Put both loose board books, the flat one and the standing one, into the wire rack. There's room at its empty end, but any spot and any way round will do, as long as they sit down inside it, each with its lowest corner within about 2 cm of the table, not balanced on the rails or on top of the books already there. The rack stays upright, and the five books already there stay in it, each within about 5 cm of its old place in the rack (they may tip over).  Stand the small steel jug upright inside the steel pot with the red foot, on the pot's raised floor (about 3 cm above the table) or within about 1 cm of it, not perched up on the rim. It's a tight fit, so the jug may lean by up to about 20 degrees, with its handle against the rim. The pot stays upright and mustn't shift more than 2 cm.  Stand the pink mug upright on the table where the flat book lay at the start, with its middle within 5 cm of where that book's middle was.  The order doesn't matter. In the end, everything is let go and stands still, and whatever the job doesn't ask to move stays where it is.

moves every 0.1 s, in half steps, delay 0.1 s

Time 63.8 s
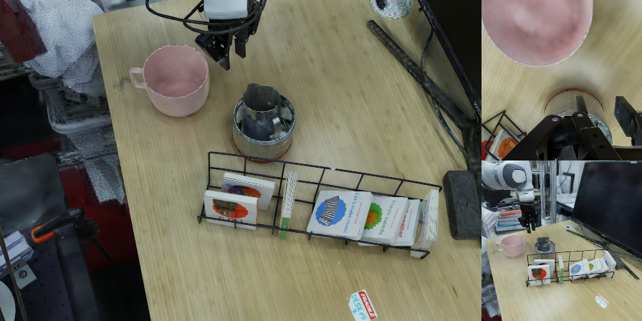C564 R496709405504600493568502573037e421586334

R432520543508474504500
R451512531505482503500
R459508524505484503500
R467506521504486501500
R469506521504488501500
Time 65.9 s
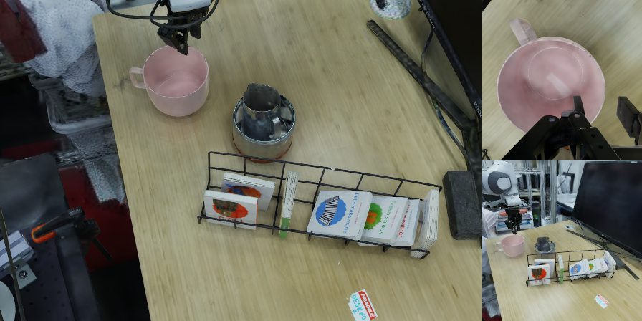C564 R478714417500600500550500587041e418586336

R508550512
R510544511
R508538512
R508532512
R508530512
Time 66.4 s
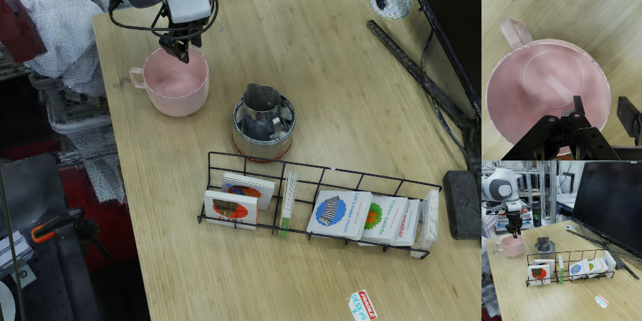C564 R478721417500600500550500587041e419589339

R508524512
R508524512
R508524512
R508522512500500500460
R508518512498500501460
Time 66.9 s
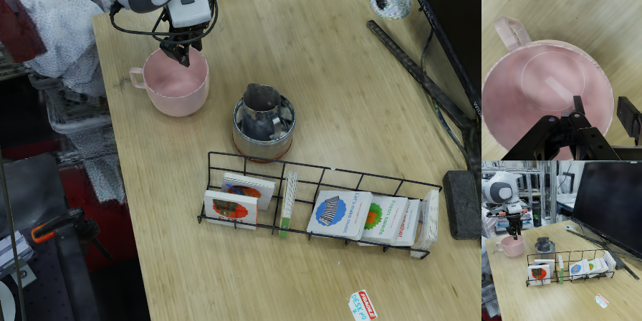C564 R478724417500600500550500586038e420590340

R508514512498500501462
R508512512500500500472
R508512512500500500481
R508512512500500500490
R508512512498500501493
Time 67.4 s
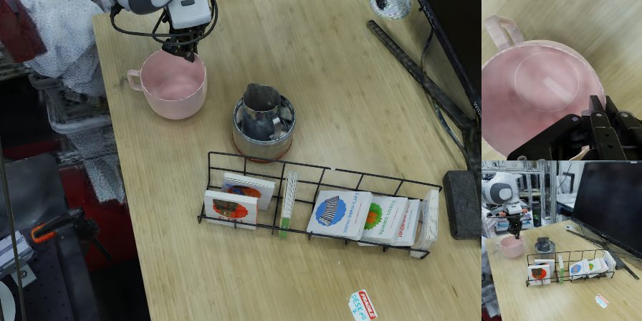C564 R478724417500600500550500587008e420590341

R506512511498500501493
R504512507499500503493
R503512501
R500510500
R499510498
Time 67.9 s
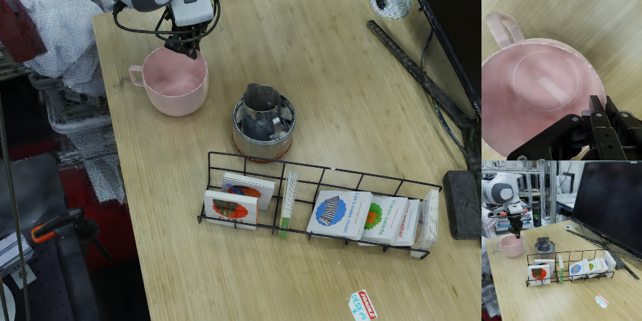C564 R479724419501600501550499587007e421591341

R499510496
R499510496
R499510496
R499510496
R499510496
R499510496
R499510496
R499510496
R499510496
R499510496
R499510496
R497510497
R497510497
R499510496
R499472492
R501436489
R508392472498502501493
R514354453
R527338420498504501493
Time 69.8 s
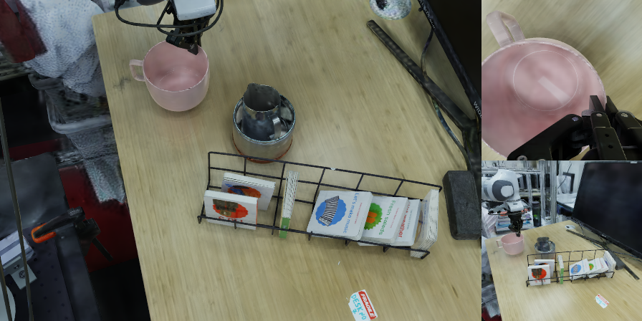C564 R480719420500600501551499586007e420590339

R519372422
R523386402496504499493
R519414395
R521428388
R520434386496502499493
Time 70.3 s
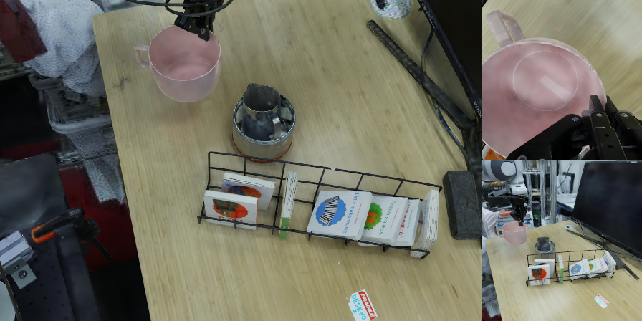C564 R488699410500600502553499585007e418582328

R512446406
R511450404
R512454401496502499493
R517454391
R510458406
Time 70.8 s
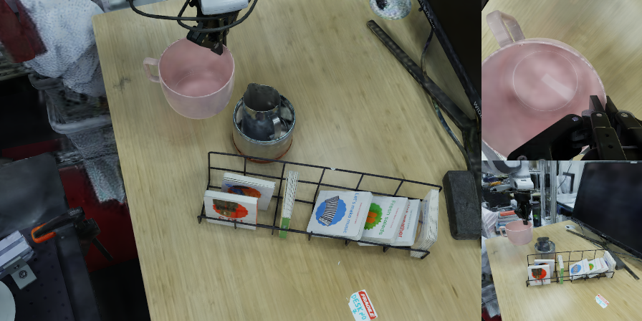C564 R495692395500600501555499583007e416577319

R511462404498502501493
R512464400
R517466391
R512470406
R511474404496502501493
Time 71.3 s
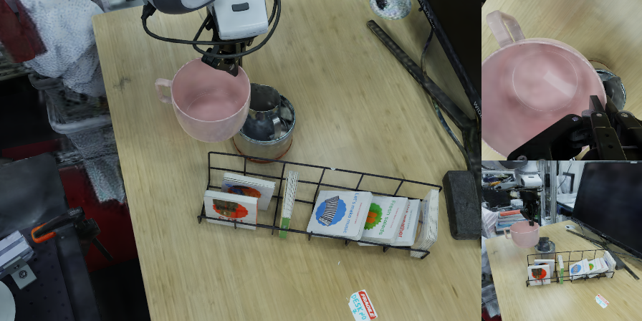C564 R501689382500600501556499583007e415575313

R510478402
R516480394
R508480409496502499493
R510482406
R509486405
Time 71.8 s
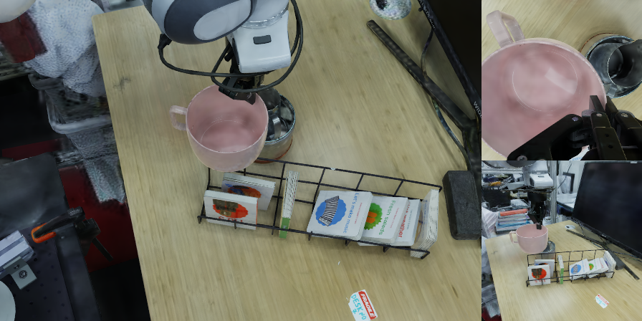C564 R508688367500600500558500581007e415574308

R515490396498502501493
R507490412
R510494413
R512498412
R517502404500502500493
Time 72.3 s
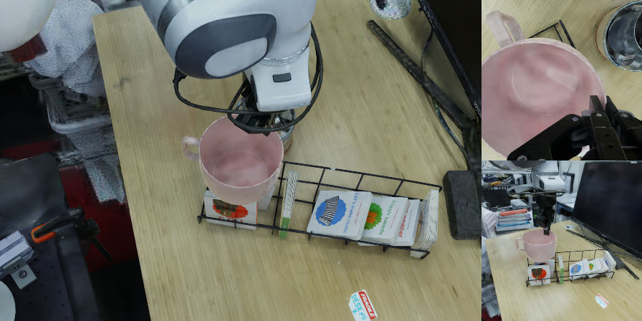C564 R514688353499600500560501580007e416574305

R512502420
R515508422
R517516423
R524526417501502497493
R518522433
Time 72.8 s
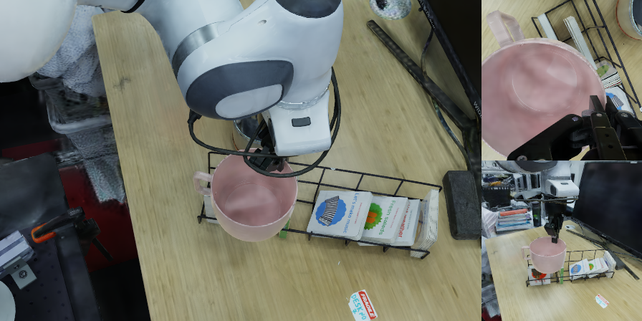C564 R519691338499600499561501580007e417574304

R520530433
R521536434501502497493
R525544427501504497493
R518536439
R518544444
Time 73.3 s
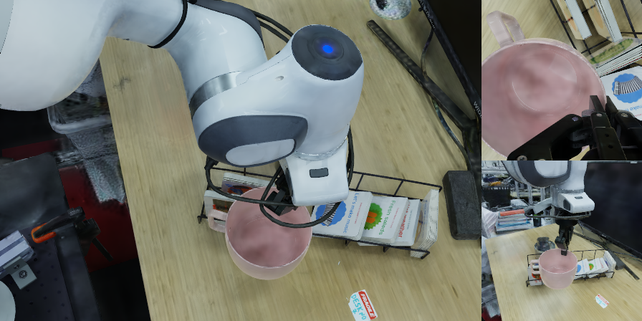C564 R524698326499600499562501578007e422576305

R516552446502502499493
R520562443
R516550451501502497493
R514554458
R509554470501502497493
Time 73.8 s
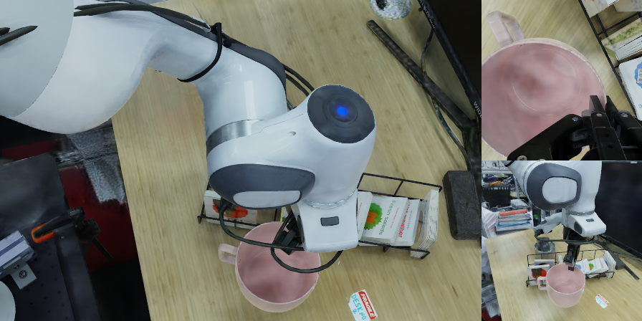C564 R528709317499600499563501578007e429579309

R507552477
R506548479
R504528486
R502520493
R502514499
